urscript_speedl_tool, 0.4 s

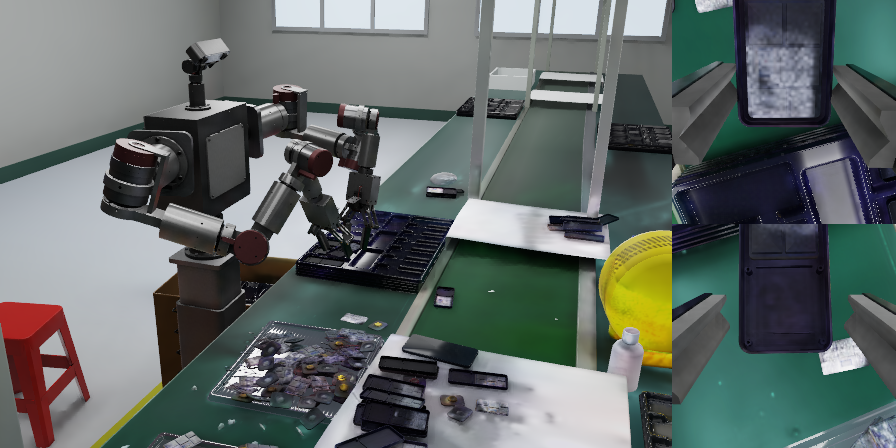R 4 706 1720, 28 88 37, 79 0 -61, 65. L 52 710 1785, -15 97 -19, -79 0 61, 52. Camera 820, 0 34 94, 100 0 0

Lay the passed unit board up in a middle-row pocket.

speedl(in_tool([0.015, 0.002, -0.029, 0.00, 0.00, -0.01]), a=5) # right
rq_move(52) # right
speedl(in_tool([0.000, 0.000, 0.000, 0.00, 0.00, 0.00]), a=5) # left
rq_move(132) # left
